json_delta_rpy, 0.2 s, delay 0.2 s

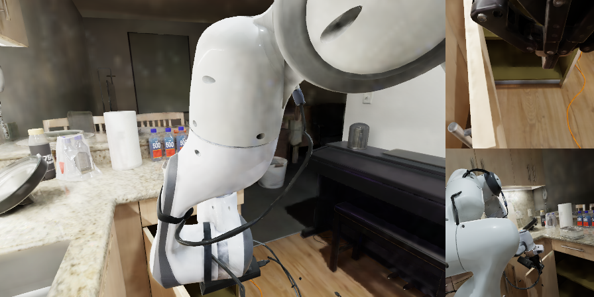R 477 233 -157, 29 -5 -96, -12 -99 2, 0. Camera 9 418 356, 87 -42 -25, -44 -90 -3

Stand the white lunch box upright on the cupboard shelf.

{"arm": {"position": {"x": 28.0, "y": -22.8, "z": 34.9}, "rotation": {"roll": 1.1, "pitch": -0.1, "yaw": -1.7}, "grip": 0.60}}
